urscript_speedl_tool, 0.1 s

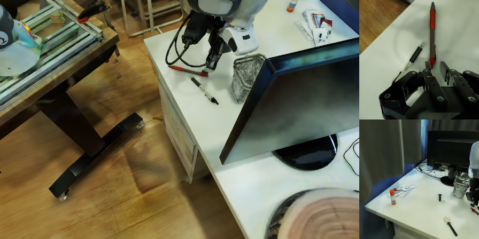R 90 580 481, -21 97 6, 30 1 95, 26. Camera 626, 0 89 45, 100 -1 0

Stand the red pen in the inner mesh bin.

speedl(in_tool([0.006, 0.001, 0.053, 0.00, 0.00, 0.00]), a=5)
rq_move(180)
